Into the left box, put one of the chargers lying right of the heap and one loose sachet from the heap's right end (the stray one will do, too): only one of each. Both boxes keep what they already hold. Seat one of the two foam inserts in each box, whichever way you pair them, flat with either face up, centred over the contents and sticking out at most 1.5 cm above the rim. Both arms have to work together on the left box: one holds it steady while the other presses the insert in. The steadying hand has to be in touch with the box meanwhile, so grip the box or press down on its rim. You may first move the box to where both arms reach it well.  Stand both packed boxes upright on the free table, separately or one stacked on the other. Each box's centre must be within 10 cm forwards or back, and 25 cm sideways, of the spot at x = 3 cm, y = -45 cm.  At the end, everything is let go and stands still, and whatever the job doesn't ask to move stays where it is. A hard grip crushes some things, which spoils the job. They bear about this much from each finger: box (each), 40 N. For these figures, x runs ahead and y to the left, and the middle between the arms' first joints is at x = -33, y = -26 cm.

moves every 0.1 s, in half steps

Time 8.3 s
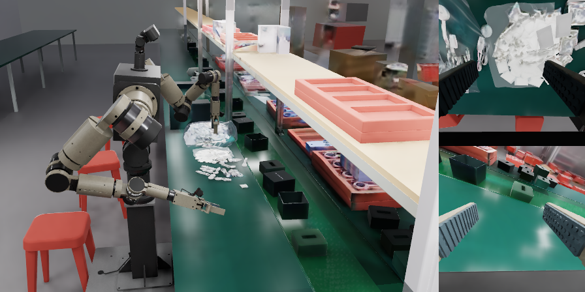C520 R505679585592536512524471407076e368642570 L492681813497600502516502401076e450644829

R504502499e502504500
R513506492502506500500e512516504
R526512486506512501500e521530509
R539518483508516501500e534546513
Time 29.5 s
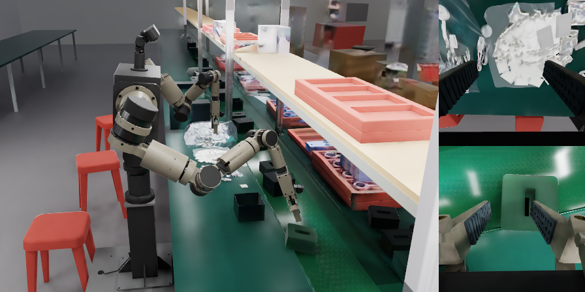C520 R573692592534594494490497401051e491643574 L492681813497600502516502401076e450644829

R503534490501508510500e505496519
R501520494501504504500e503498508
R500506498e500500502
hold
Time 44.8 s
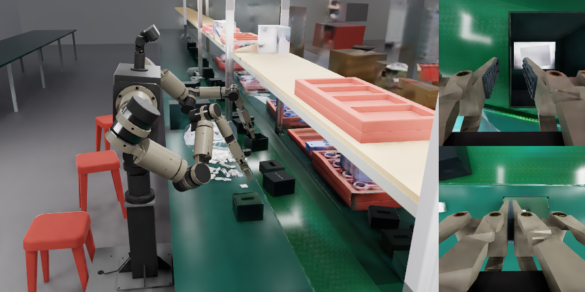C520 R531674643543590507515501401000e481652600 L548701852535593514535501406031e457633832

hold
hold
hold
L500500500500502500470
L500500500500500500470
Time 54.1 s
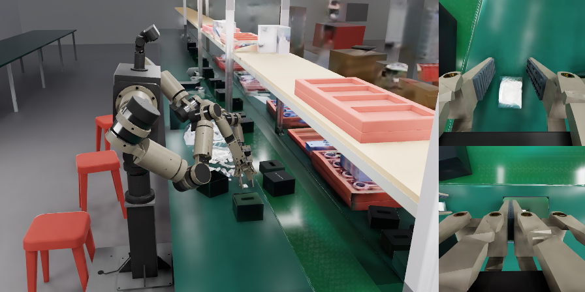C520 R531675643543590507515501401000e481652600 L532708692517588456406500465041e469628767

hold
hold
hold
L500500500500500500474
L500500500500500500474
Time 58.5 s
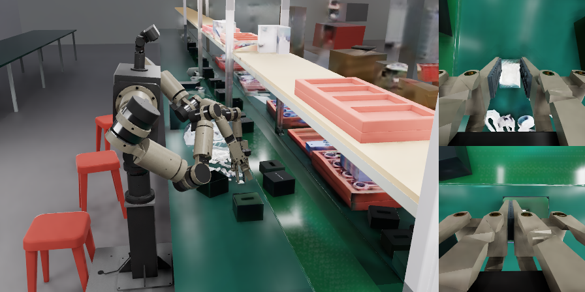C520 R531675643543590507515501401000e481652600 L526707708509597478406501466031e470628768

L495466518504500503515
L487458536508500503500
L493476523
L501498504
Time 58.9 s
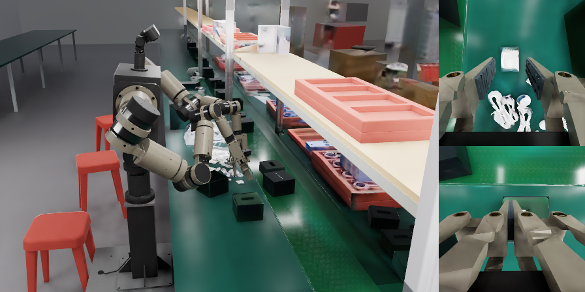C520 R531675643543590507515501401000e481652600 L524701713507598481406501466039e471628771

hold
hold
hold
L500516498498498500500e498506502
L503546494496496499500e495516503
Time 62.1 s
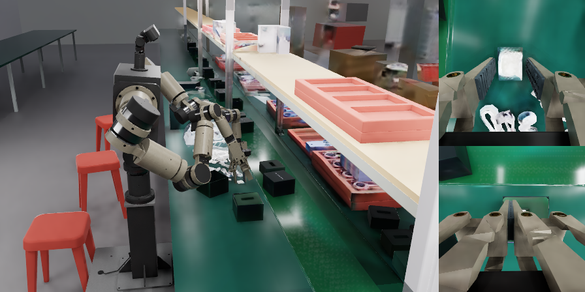C520 R531675643543590507515501401000e481652600 L525710712508597479407500464039e469632770

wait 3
L500498500
L498496502
hold
L500500500500500500489
L500500500500500500489
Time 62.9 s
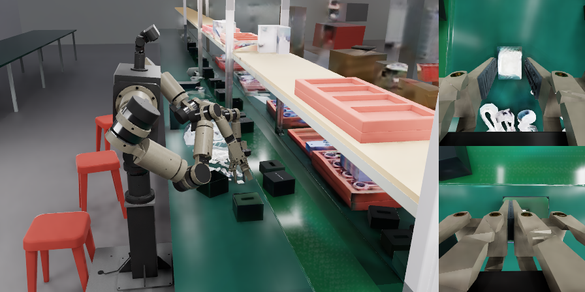C520 R531675643543590507515501401000e481652600 L525710712508597479407500464033e469632770

L500500500500500500492
hold
L500468500
L500436500
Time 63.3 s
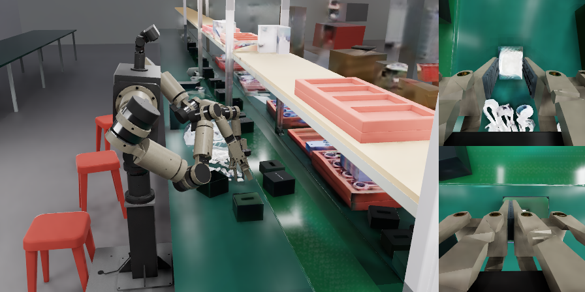C520 R531675643543590507515501401000e481652600 L524705712508597479407500464030e469631770

L484436486496516499500
L464442472494530499500
L456442469494534499500
L456444469494536499500
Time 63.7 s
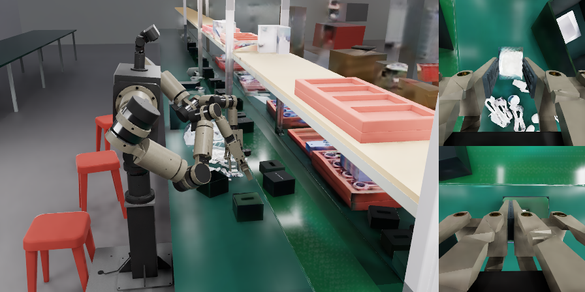C520 R531675643543590507515501401000e481652600 L516692706503596474401499485030e470629772

L458444472494536499500
L458444472494534499500
L476468482498518500500
L497494495
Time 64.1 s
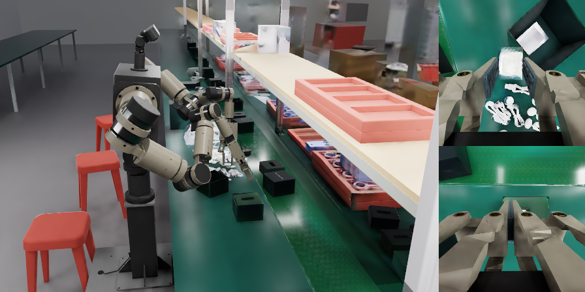C520 R531675643543590507515501401000e481652600 L509683702498596471400499504030e471627770

hold
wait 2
L466512473496520499500e493510493
L396530426490558501500e481528475
L378530422490564501500e478528471
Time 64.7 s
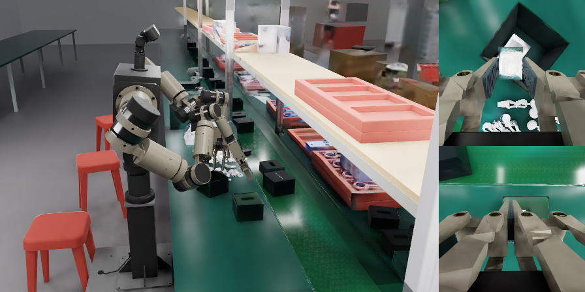C520 R531675643543590507515501401000e481652600 L496687692490594469405500531030e469630768

L439512463494530501500e490514486
L489502494
hold
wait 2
L500512500
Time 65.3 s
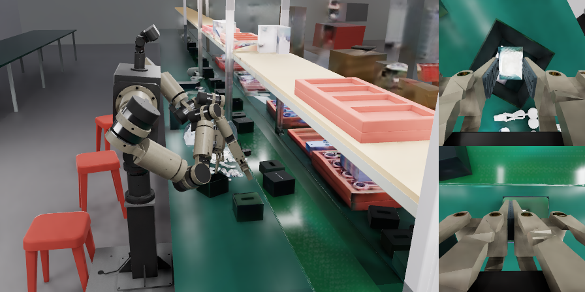C520 R531675643543590507515501401000e481652600 L491688689487594468407500538030e468631767

L500524500
L500528500
L502528500
L502526500e485522490
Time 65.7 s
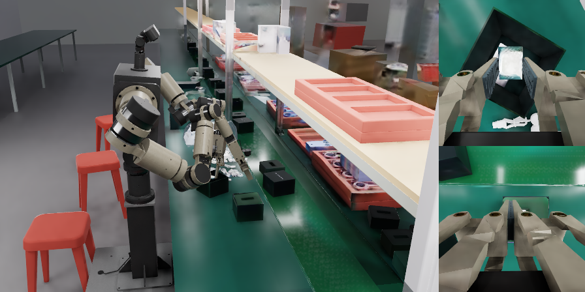C520 R531675643543590507515501401000e481652600 L492694690487594468407500538030e467634767

L500526500e482524487
L496526497
L500528500
L500528502
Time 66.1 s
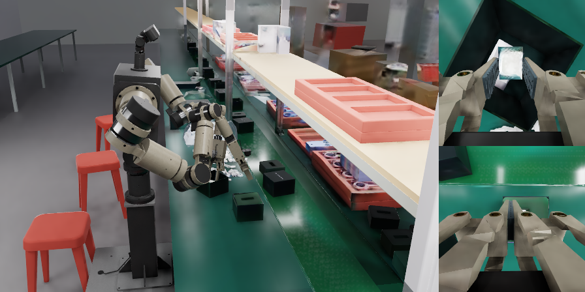C520 R531675643543590507515501401000e481652600 L492700689487594468407500538030e464637765

L500526502
L500518500
L500510500e489510490
L500504500500500500510e489510490
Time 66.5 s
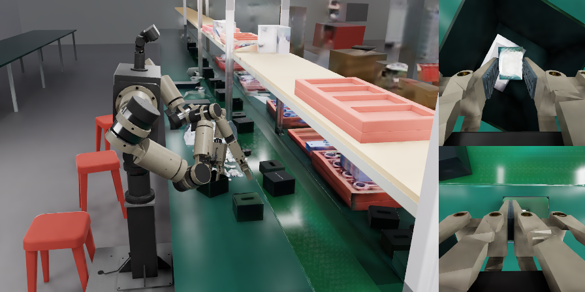C520 R531675643543590507515501401000e481652600 L492703690487594468407500538031e463639764

L498500498500500500510
L500500500500500500507
hold
hold
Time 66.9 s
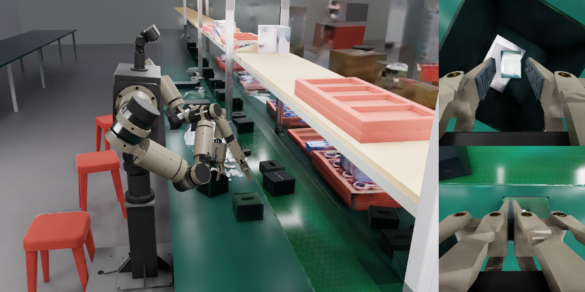C520 R531675643543590507515501401000e481652600 L492703690487594468407500538039e463639764

hold
L500470500
L500440500
L502430498
L502432498
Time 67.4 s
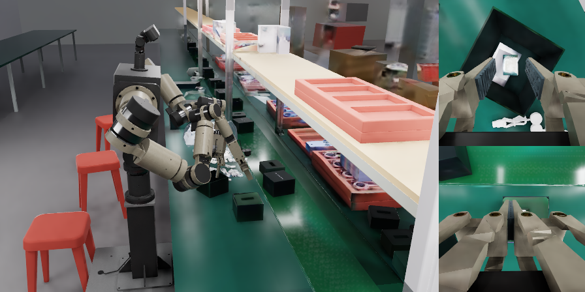C520 R531675643543590507515501401000e481652600 L491691690487594468407500538039e464636764

L493434521502484500490
L482436542504468501490
L479438547502464500493
L479440547502464500500e507508533
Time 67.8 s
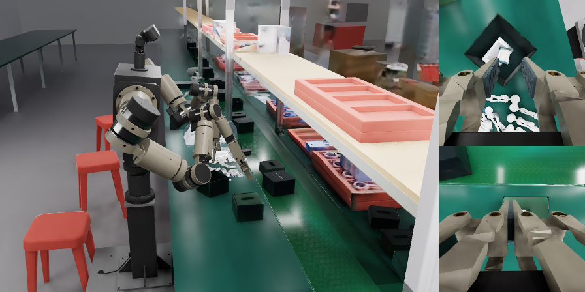C520 R531675643543590507515501401000e481652600 L488677698494594468401499515030e465638768

L479440547502466500500e512496530
L481440548502466500500
L481438548502466500500
L481438546502466502500
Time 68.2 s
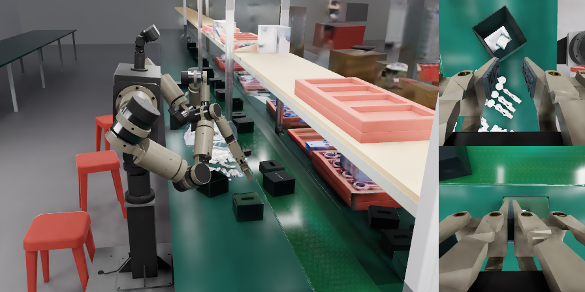C520 R531675643543590507515501401000e481652600 L483663710502595469401498488030e466637771

L489466523500480500500e517478519
L497492504e515484522
L503500505
hold
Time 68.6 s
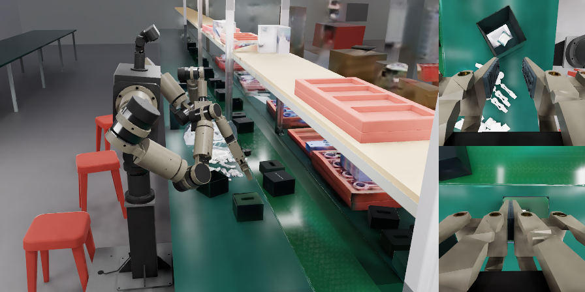C520 R531675643543590507515501401000e481652600 L482661711504595469402498482030e468635773

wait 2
L504506501500494502500e498502500
L516522498501478506500e492512497
L529544496503458510500e485526494
L539564498503442510500e477536495
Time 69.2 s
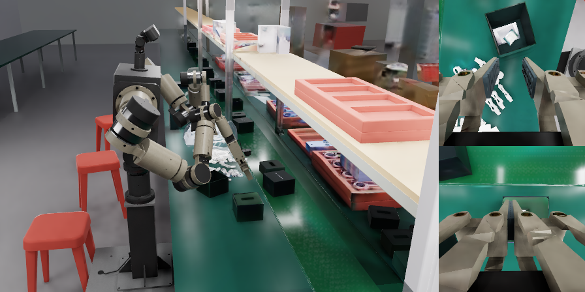C520 R531675643543590507515501401000e481652600 L487667711506596471409494459030e466639772

L546582505504430511500e469544493
L544594515509426509500e465546493
L541600524509426505500e461548492
L534600531510430503500e459546492
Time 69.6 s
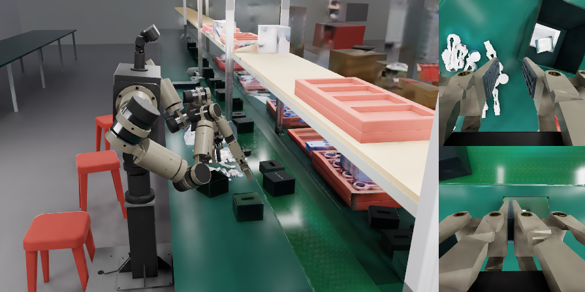C520 R531675643543590507515501401000e481652600 L498688715515597483446494416030e458648771

L524590532510438501500e461538490
L516576531510448497500e465532491
L507554523508464497500e475524494
L504532515505480497500e484514496
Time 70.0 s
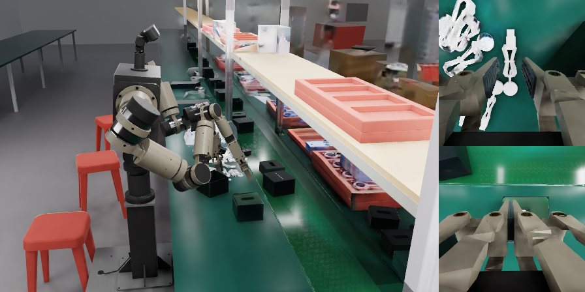C520 R531675643543590507515501401000e481652600 L501702721521598496478500403030e452654769

L501512506502492498500e494506499
hold
hold
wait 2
L498506500
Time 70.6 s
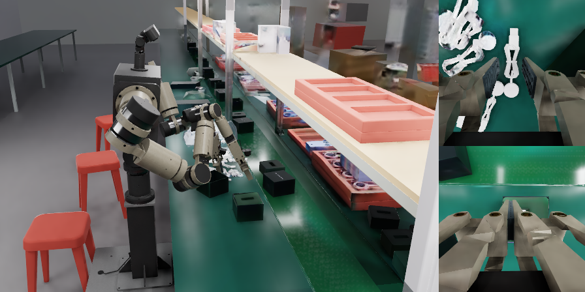C520 R531675643543590507515501401000e481652600 L501703721521598497480501402030e451655769

L498510500
L498510500
L498510500
L498510500
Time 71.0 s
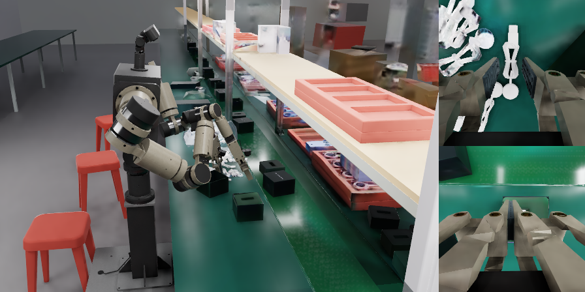C520 R531675643543590507515501401000e481652600 L501705721521598497480501402030e450656770

L498508500e485508492
L498506500e485508490
L496508499
L500506500
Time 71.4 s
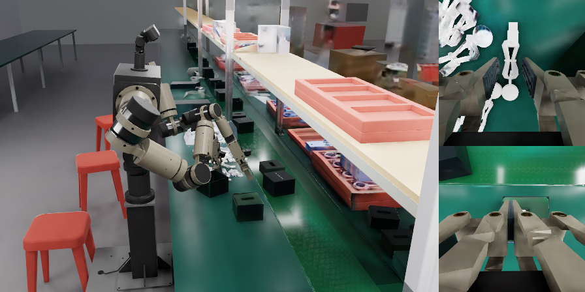C520 R531675643543590507515501401000e481652600 L501707721521598497480501402030e448657769

L500506500
L498504500
L498504502
L500504502
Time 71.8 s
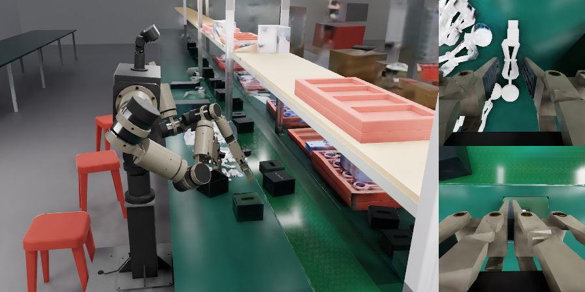C520 R531675643543590507515501401000e481652600 L500707721521598497480501402030e448658769

L500506500e489506492
L500506500e487506490
L498504500
L500504500
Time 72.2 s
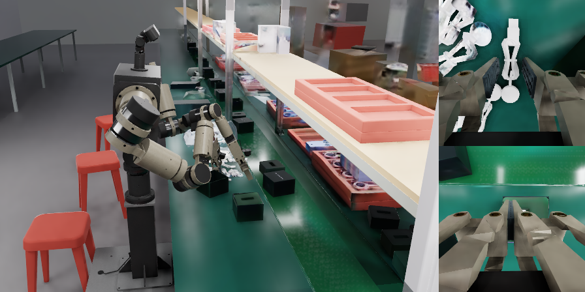C520 R531675643543590507515501401000e481652600 L500708721521598497480501402030e446658768

L500506500
L500506500
L500504500
hold
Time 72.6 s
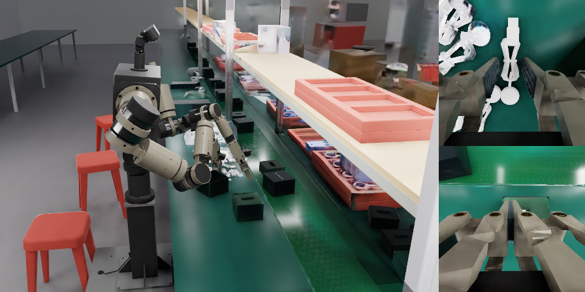C520 R531675643543590507515501401000e481652600 L500709721521598497480501402030e446659768

hold
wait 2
L500500500500500500480
L500500500500500500480
L500500500500500500488
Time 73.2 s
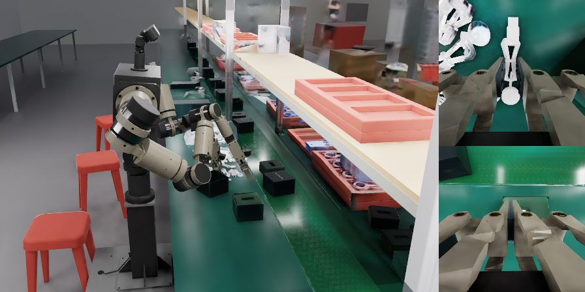C520 R531675643543590507515501401000e481652600 L500709721521598497480501402013e446658768

hold
hold
hold
L500468500500500500506
L500436500
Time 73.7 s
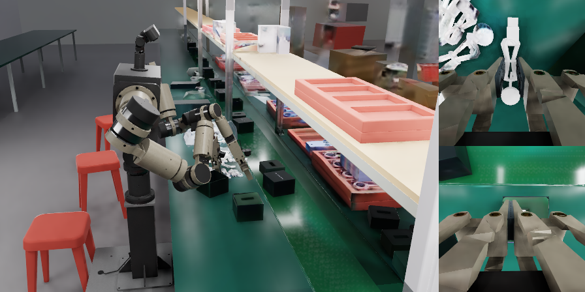C520 R531675643543590507515501401000e481652600 L500705721521598497480501402014e448657767

L503422496498516500500
L503416496496532499500
L504414499498536498500
L502416498498536498500
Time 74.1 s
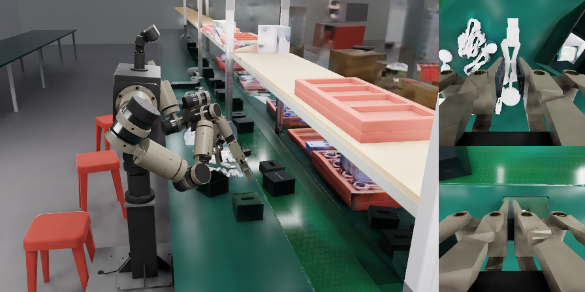C520 R531675643543590507515501401000e481652600 L500687721519598491458500409014e454651766

L502450498498520498500e531472513
L502486498e516490512
L502498502
hold
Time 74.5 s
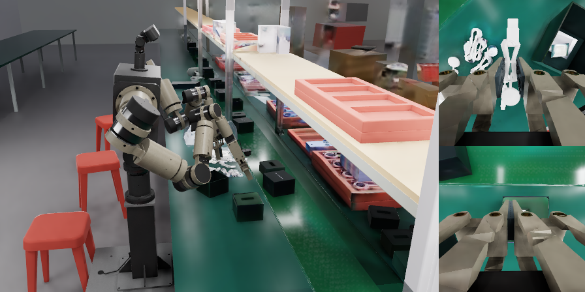C520 R531675643543590507515501401000e481652600 L500683721520597490453500412014e457648767

hold
L501500496500502500500e500498500
L500502488500512500500e502496498
L498504475502526500500e507492497
L495506465502538500500e509488495
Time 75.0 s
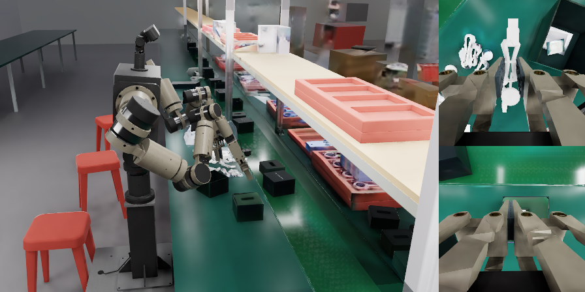C520 R531675643543590507515501401000e481652600 L500683717518598488441500419014e458646767

L494506457500546500500e511486496
L491508452500550500500e513482496
L489508450500554500500e513480494
L487508450500556500500e513478492
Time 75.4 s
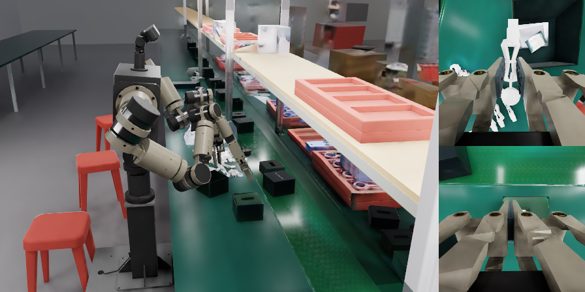C520 R531675643543590507515501401000e481652600 L498685706511598481414500450014e461643766

L485510449498556500500e513478492
L485510451496556499500e513478494
L484508457496552499500e511478494
L483506461496546499500e511480494
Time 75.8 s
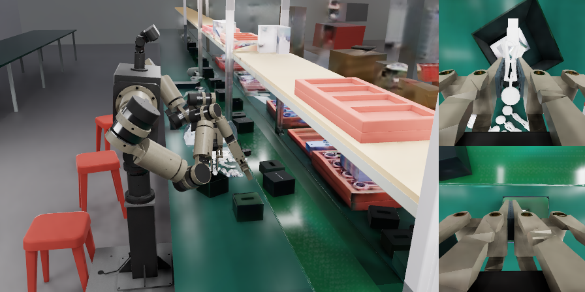C520 R531675643543590507515501401000e481652600 L494687695502597476401499489014e463638764

L487506466496540499500e509482495
L490504474496532497500e507486497
L493502481496522497500e504492499
L496502489496512499500e502496500
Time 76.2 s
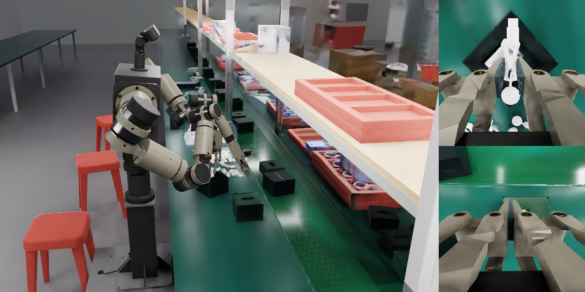C520 R531675643543590507515501401000e481652600 L492688690498596473401501511014e465635763

Le500498500
hold
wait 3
L500512500
L500524500
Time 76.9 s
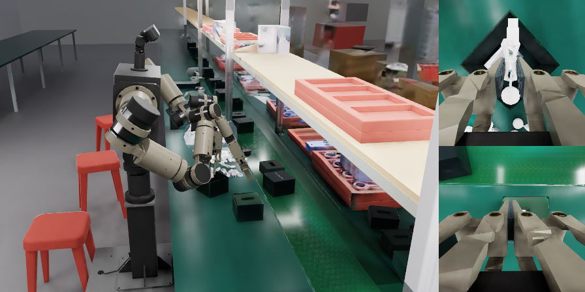C520 R531675643543590507515501401000e481652600 L492690690498596472401501512014e464636764

L500528502
L500528502
L500524502e485516492
L500522502e483518489
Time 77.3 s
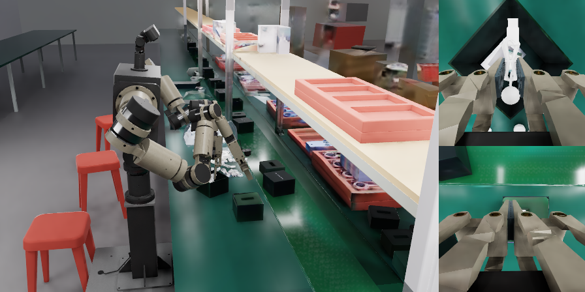C520 R531675643543590507515501401000e481652600 L492696690498596472401501512014e462640764

L498526500
L500528500
L500528502
L500524502
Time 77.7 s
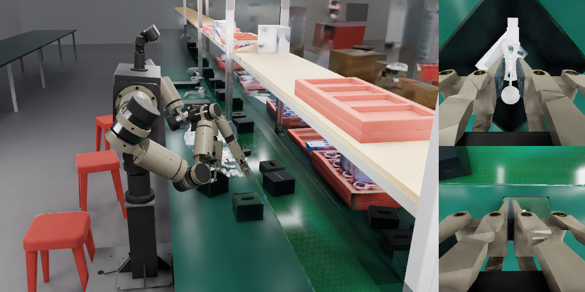C520 R531675643543590507515501401000e481652600 L492701690497596472401501512014e460642764

L500514500e486510488
L500508500e486510486
L498504498500500502514
L500502500500500500509
